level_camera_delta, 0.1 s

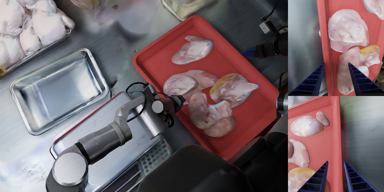R 427 942 527, -57 76 32, 75 32 59, 39. L 126 946 288, 39 84 39, 66 -55 51, 57. Camera 1026, 0 94 33, 100 0 0

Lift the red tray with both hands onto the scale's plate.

R499512498500500500501 L500512499500500500501
